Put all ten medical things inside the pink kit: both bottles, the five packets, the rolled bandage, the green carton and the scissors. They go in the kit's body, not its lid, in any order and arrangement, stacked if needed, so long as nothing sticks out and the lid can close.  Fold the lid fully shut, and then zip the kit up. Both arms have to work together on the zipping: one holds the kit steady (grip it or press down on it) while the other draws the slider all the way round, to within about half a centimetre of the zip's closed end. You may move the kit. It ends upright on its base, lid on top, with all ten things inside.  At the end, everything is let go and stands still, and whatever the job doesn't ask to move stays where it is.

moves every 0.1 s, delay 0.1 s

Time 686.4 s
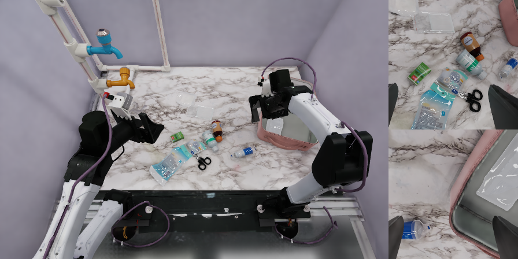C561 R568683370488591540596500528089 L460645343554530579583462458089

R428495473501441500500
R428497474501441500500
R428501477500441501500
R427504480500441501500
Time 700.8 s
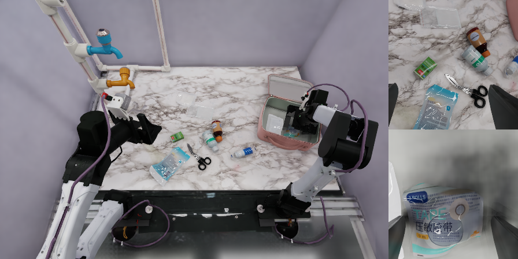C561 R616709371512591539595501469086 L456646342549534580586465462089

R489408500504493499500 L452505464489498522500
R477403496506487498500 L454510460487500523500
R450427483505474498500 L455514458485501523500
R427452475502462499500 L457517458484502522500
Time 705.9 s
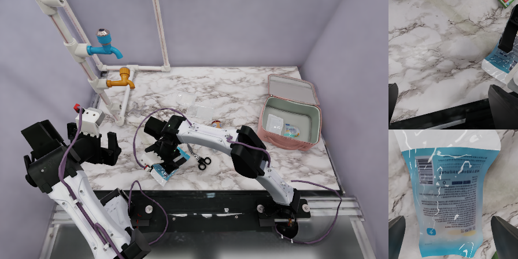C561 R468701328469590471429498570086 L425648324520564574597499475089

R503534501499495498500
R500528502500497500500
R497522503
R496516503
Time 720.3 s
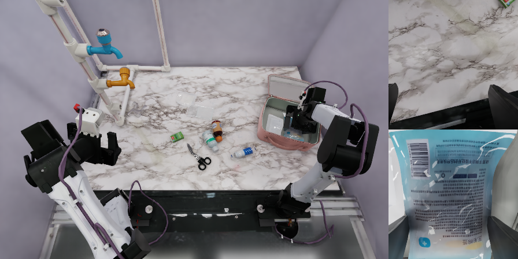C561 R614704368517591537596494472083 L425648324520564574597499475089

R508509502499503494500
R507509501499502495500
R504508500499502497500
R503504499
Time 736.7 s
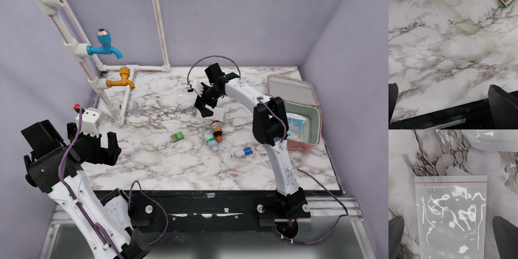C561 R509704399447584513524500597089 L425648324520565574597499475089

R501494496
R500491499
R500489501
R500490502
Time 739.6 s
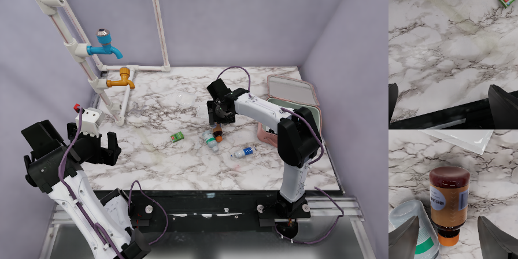C561 R525696373492592538599504511059 L425648324520565574597499475089

R499511506503503496500
R500511505503503496500
R500511504502502496500
R501511502500501497500
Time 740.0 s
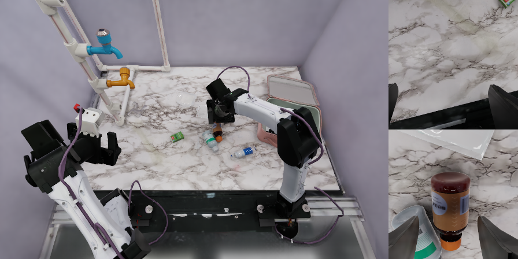C561 R524696374493591541600503509059 L425648324520565574597499475089

R502511501
R502507499
R502502499
hold
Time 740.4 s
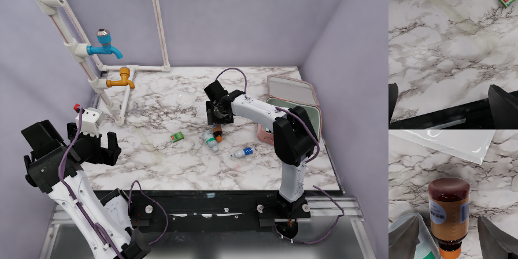C561 R524699374496591541600501508059 L425648324520565574597499475089

hold
hold
R500498500
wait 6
R500505500
R500512500
R499518501
R498523501
R497524503
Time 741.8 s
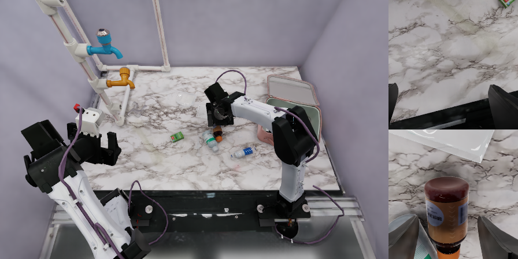C561 R525701374496591540600500508059 L425648324520565574597499475089

R497527503
R497522503
R497515503
R497509503
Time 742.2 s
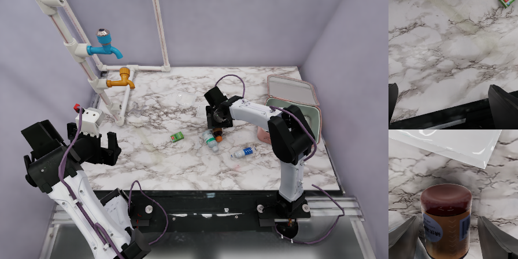C561 R524706374496591540600500508059 L425648324520565574597499475089

R498506502
R498507501500500500461
R499507500500500500461
R500506499499500500471
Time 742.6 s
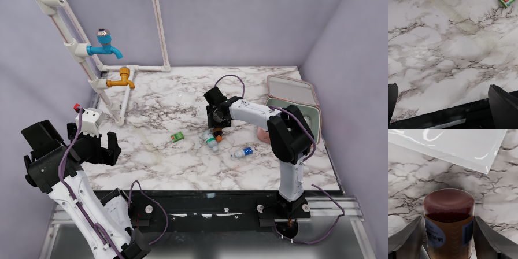C561 R524707375496591541600501508046 L425648324520565574597499475089

R500506499499500500476
R500506499499500499476
R500505499499500499476
R500505499
R501505499
R501505499
R501505499
R501492499
R501480499
R501462499
R501445498
R501438500
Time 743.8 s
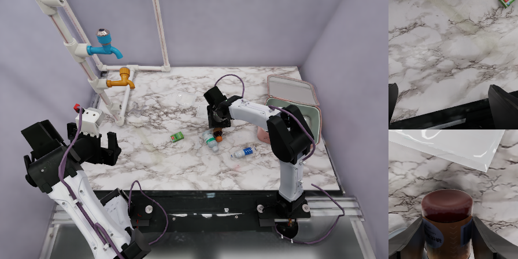C561 R524705374497592540600500508044 L425648324520565574597499475089

R501437500
R503449497
R504458495
R503463496503500502490
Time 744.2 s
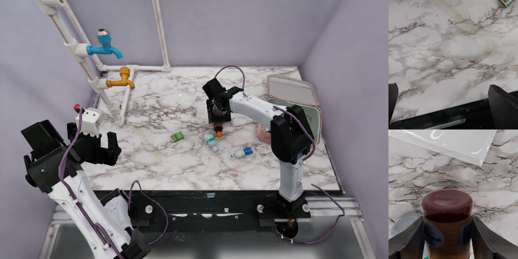C561 R524698375498593538600499508044 L425648324520565574597499475089

R502464498504500503490
R500463500505500504490
R500463501505500504490
R499465501505500504490
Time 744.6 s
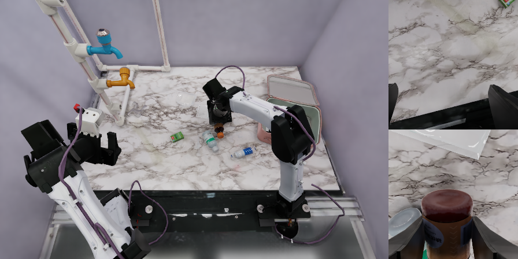C561 R525697374499593536600498508044 L425648324520565574597499475089

R498471503505500503490
R498482502503500502490
R500495501
R501505499
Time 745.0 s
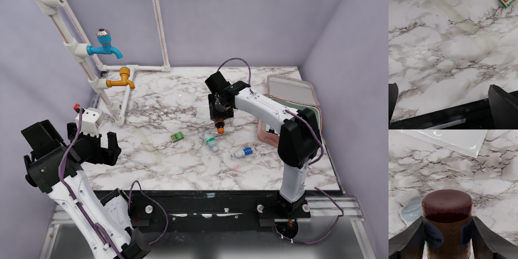C561 R524687375495591541600502508044 L425648324520565574597499475089

R501507499
R500507500
R500507501
R500506500
R500506500
R500506500
R500506501
R500506500
R499505500
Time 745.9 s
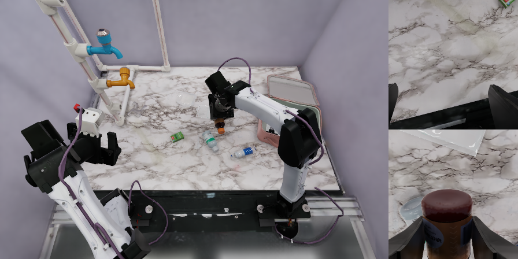C561 R524687374496591541600501508044 L425648324520565574597499475089

R500503500
R500501501
R506487501501498501490
R512473500500495501490
R529459498499487503490
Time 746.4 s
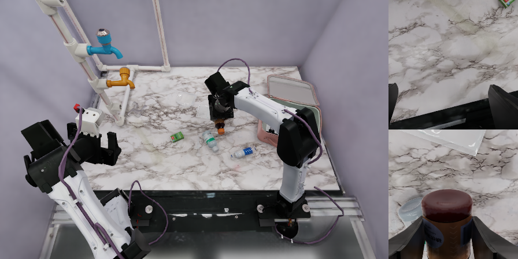C561 R524688374496592540600501509044 L425648324520565574597499475089

R546444497498479505490
R564447496499470508490
R573455493499464510490
R575471489499458511490
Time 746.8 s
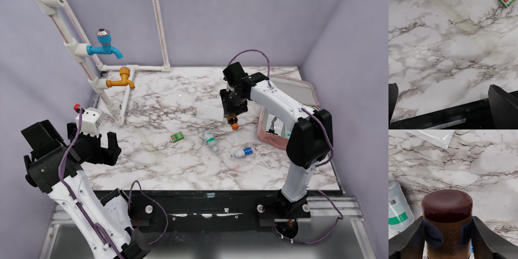C561 R540680377488593535598505521044 L425648324520565574597499475089

R573490482496454509490
R568501479493450509490
R565503478493449511490
R558509481494451512490
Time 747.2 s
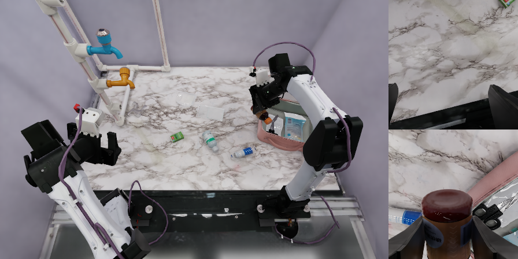C561 R568676376471592526586512550044 L425648324520565574597499475089

R553515485495453513490
R529529484496464511490
R508539486498473510490
R490545487499483509490
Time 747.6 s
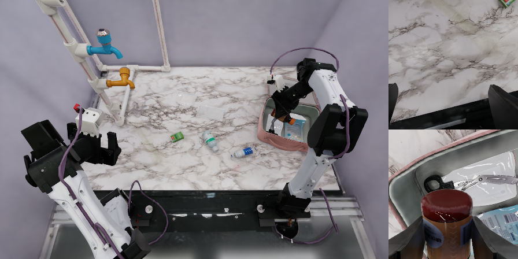C561 R588684376460591510564520574044 L425648324520565574597499475089

R484548491500489508490
R487543498501493507490
R488536503502495506490
R489520504503496505490
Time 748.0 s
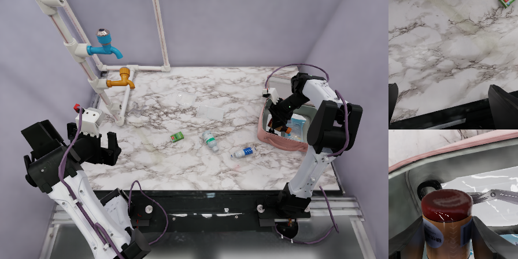C561 R588698373457590503556524579044 L425648324520565574597499475089

R488508502502497505490
R488500499501497506514
R488498496500497506513
R487498494499498506512
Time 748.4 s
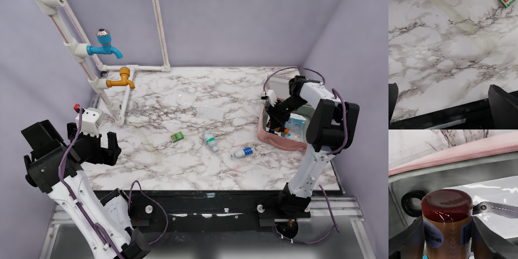C561 R588702375457590506556521580050 L425648324520565574597499475089

R488498494499498506500
R489498494498498505500
R492498494498498504500
R495498494498499502500
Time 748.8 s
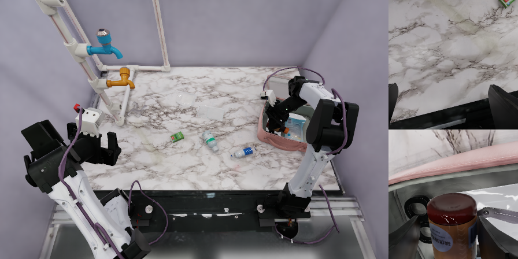C561 R586702375454589506554523581056 L425648324520565574597499475089

R497499494
R499499495
R500499495
R501499496
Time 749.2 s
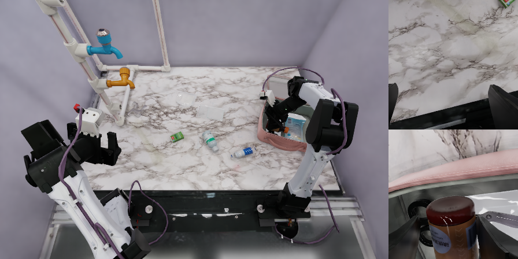C561 R585702374452588505553524582056 L425648324520565574597499475089

R501499498
hold
hold
hold
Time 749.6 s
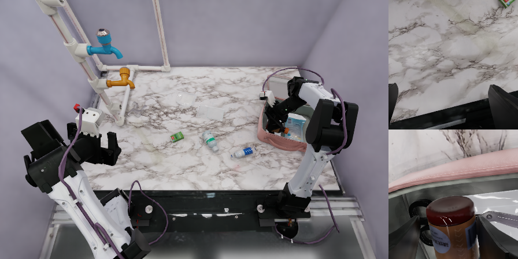C561 R585702373452588504553525581056 L425648324520565574597499475089

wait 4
R501484501
R501468500
R501444500
R501425502
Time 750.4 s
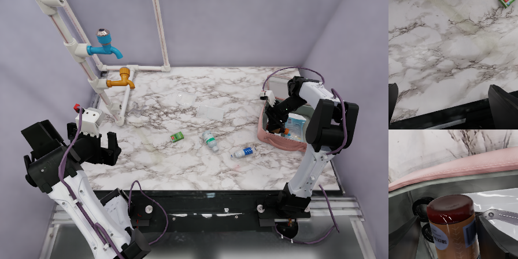C561 R585699372452588502552527581056 L425648324520565574597499475089

R483426508505497498533
R465437510505495498533
R442463514504492497524
R429482519504490497500
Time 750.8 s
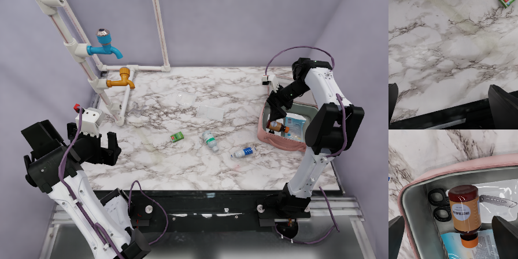C561 R579679377453588506549521585088 L425648324520565574597499475089

R427495527506491496500
R428504534507492495500
R431516540508493495500
R432523543509494494500
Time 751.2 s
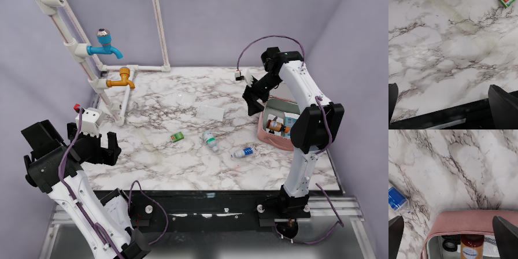C561 R553674381454589502536516592089 L425648324520565574597499475089

R434533544511494495500
R436539545512494496500
R447550542512496497500
R456557541511497497500
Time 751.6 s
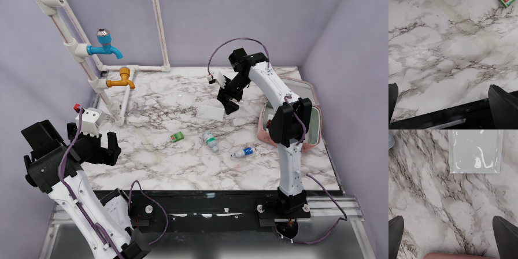C561 R532684389457590501525511596089 L425648324520565574597499475089

R474554534510500498500
R486549530509501499500
R494531525509502500500
R497517522508502501500
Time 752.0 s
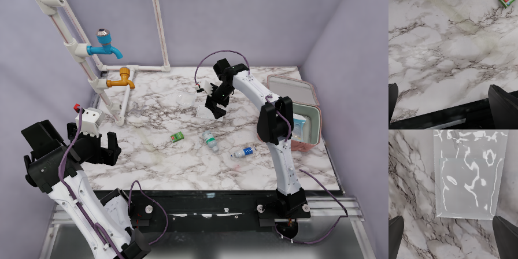C561 R523699393460592502522508597089 L425648324520565574597499475089

R497510520507502501500
R498509518506502501500
R499509515505502500500
R500509514505502500500
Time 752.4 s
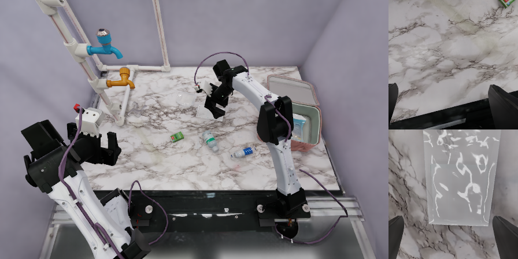C561 R523700395459591505522505597089 L425648324520565574597499475089

R501509512504502500500
R501509508
R501506505
R501502503
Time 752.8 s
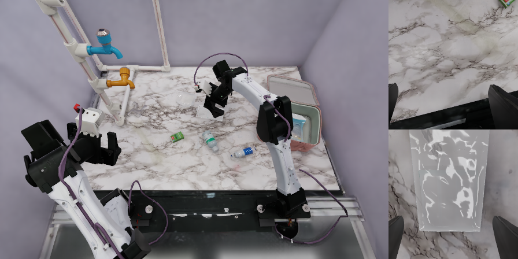C561 R522702397459591509523501597089 L425648324520565574597499475089

R501499501
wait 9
R500509499
R500519500
R500524500
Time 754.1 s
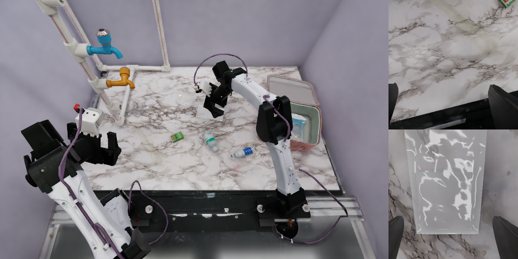C561 R522703398459591509524501597089 L425648324520565574597499475089

R499525501
R498522504
R498520504
R498516504
